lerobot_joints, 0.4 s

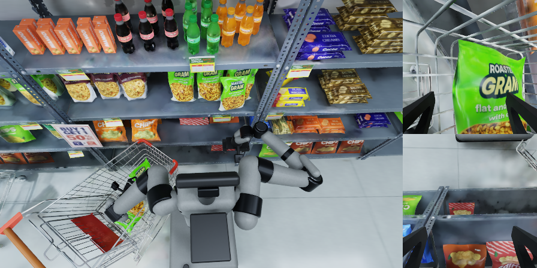R joints -4 74 -7 -142 -22 -50 -91, 304 -177 -16, -1 3 -100, 1 100 3, 89. L joints 17 58 -27 -64 116 -1 -36, 259 444 -351, 81 -8 -58, 49 -44 75, 76. Camera -186 31 1043, 49 -3 -87, -5 -100 1
{"right_j1.pos": -4.4, "right_j2.pos": 73.6, "right_j3.pos": -6.6, "right_j4.pos": -141.6, "right_j5.pos": -22.5, "right_j6.pos": -50.4, "right_j7.pos": -91.1, "right_grip.pos": 99, "left_j1.pos": 16.8, "left_j2.pos": 58.0, "left_j3.pos": -27.4, "left_j4.pos": -64.0, "left_j5.pos": 115.6, "left_j6.pos": -1.5, "left_j7.pos": -36.2, "left_grip.pos": 85}

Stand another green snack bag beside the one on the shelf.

{"right_j1.pos": -4.4, "right_j2.pos": 73.6, "right_j3.pos": -6.6, "right_j4.pos": -141.6, "right_j5.pos": -22.5, "right_j6.pos": -50.4, "right_j7.pos": -91.1, "right_grip.pos": 99, "left_j1.pos": 13.3, "left_j2.pos": 46.7, "left_j3.pos": -20.7, "left_j4.pos": -49.6, "left_j5.pos": 107.3, "left_j6.pos": 6.3, "left_j7.pos": -46.1, "left_grip.pos": 85}
